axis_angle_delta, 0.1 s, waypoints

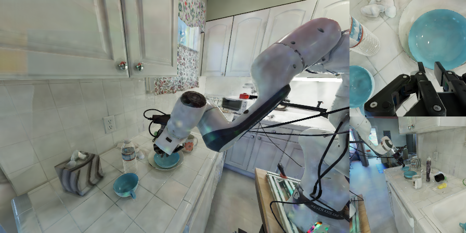R 607 146 135, 44 -26 -86, -69 -71 -14, 23. Camera 368 539 489, 41 -85 -33, -90 -44 2

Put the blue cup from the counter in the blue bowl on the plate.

position: 3.6 8.0 -1.9; rotation: 0.75 0.64 0.14 10.1; gripper: 2.3
